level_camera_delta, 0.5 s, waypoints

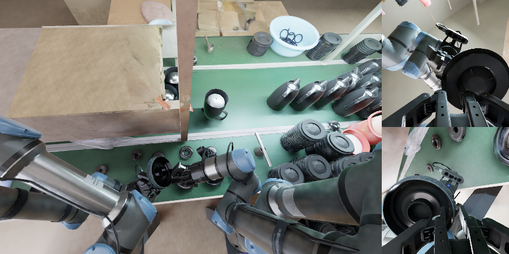R -42 663 58, -79 60 -14, 59 67 -45, 26. L -88 665 44, 79 -60 14, -44 -39 81, 21. Camera 896, 5 91 40, 100 -5 0

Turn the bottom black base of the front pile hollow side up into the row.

R500499500500500500474 L500500500500500500480
